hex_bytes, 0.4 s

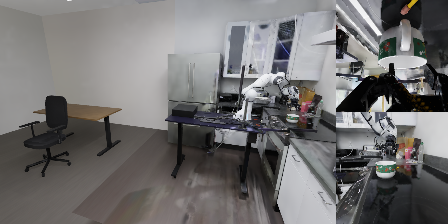R 1575 555 2021, -43 62 -66, 84 0 -55, 50. Camera 687, 0 27 96, 100 0 0

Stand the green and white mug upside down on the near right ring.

99C7E89578008008006ED
